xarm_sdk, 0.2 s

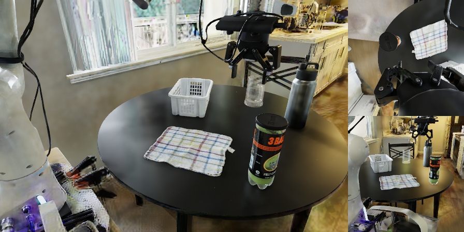R 568 -262 290, 2 0 -100, -12 99 0, 88. Camera 2 -569 490, 59 67 -45, 74 -67 -2
arm.set_servo_cartesian([568.4, -262.0, 290.3, -180.0, 0.9, -172.9])
arm.set_gripper_position(847)

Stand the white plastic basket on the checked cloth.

arm.set_servo_cartesian([574.5, -224.2, 285.3, -179.0, 0.2, -171.4])
arm.set_gripper_position(850)
